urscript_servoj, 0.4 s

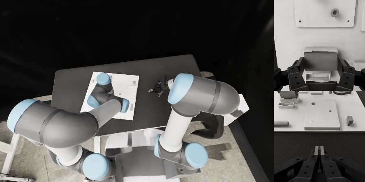R joints -203 -74 133 -136 -39 -107, 479 -103 70, 18 77 -62, 98 -22 1, 1. L joints -206 -83 131 -138 -90 -103, 428 190 54, -1 0 -100, 97 -23 -1, 54. Camera -118 43 1085, 51 -3 -86, -10 -99 -2
servoj([-3.5480, -1.2998, 2.3228, -2.3726, -0.6884, -1.8648]) # right
rq_move(252) # right
servoj([-3.5925, -1.4537, 2.2903, -2.4052, -1.5768, -1.7932]) # left
rq_move(93) # left

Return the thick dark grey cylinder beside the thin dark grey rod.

rq_move(255) # right
servoj([-3.6083, -1.5078, 2.2652, -2.3281, -1.5767, -1.8092]) # left
rq_move(213) # left
